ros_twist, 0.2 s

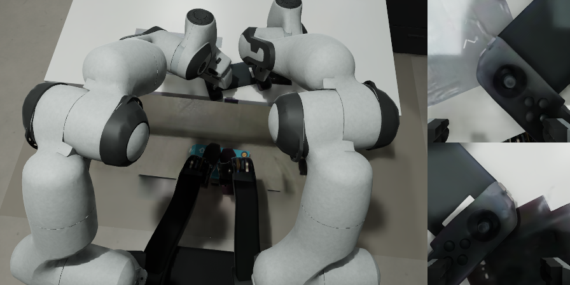R 663 -221 40, -1 0 -100, 87 -49 -1, 78. L 599 9 42, -1 1 -100, -48 -87 0, 78. Camera -32 -31 981, 40 0 -92, 2 -100 1

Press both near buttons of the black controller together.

right_twist: {linear: {x: -0.006, y: 0.000, z: -0.020}, angular: {x: 0.00, y: 0.00, z: 0.00}}
right_gripper: {position: 0.078}
left_twist: {linear: {x: -0.006, y: 0.003, z: -0.021}, angular: {x: 0.00, y: 0.00, z: 0.00}}
left_gripper: {position: 0.078}
